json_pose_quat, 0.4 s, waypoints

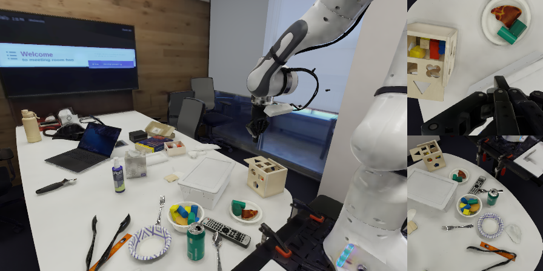R 456 -172 333, 6 -3 -100, 12 99 -2, 0. Camera -35 572 662, 70 -62 -34, -66 -75 2
{"arm": {"position": [0.456, -0.172, 0.333], "rotation": [0.031, 0.058, 0.998, -0.013], "gripper": 0.000}}

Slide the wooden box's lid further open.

{"arm": {"position": [0.455, -0.307, 0.230], "rotation": [0.007, 0.116, 0.993, 0.002]}}
